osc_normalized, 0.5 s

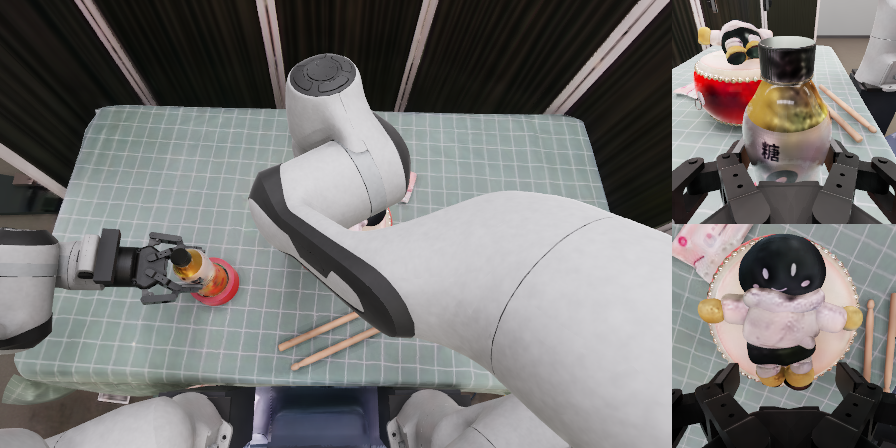R 396 -38 230, 0 0 -100, -95 -33 0, 85. L 301 222 140, 5 -93 -36, -100 -5 0, 61. Camera 116 -46 848, 37 -1 -93, -1 -100 1

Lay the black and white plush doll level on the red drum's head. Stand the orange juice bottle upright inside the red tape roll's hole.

[0.054, -0.445, 0.009, -0.002, 0.001, 0.001, -1.00, 0.000, 0.002, -0.111, 0.000, 0.000, 0.000, 0.50]
